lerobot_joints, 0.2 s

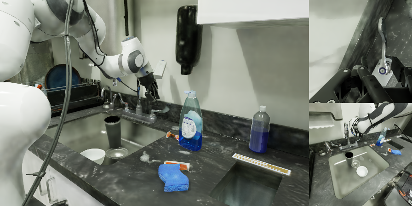R joints 37 41 -30 -90 9 151 -96, 792 145 123, 45 -13 -88, -86 -32 -40, 44. Camera -109 -453 407, 80 54 -27, 56 -83 0
{"j1.pos": 37.3, "j2.pos": 41.2, "j3.pos": -29.8, "j4.pos": -89.7, "j5.pos": 8.7, "j6.pos": 151.0, "j7.pos": -96.5, "grip.pos": 50}

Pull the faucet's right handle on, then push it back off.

{"j1.pos": 36.4, "j2.pos": 41.8, "j3.pos": -29.3, "j4.pos": -89.6, "j5.pos": 9.1, "j6.pos": 151.8, "j7.pos": -97.0, "grip.pos": 43}
